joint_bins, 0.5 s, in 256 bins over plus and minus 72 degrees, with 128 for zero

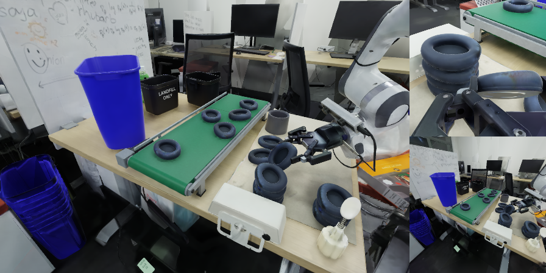R joints -6 32 -22 -134 86 97 11, 479 -1 93, 38 87 -33, 92 -37 8, 74. Camera 180 481 465, 72 -45 -53, -53 -85 0

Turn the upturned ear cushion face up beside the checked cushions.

126 133 130 130 130 128 127 157
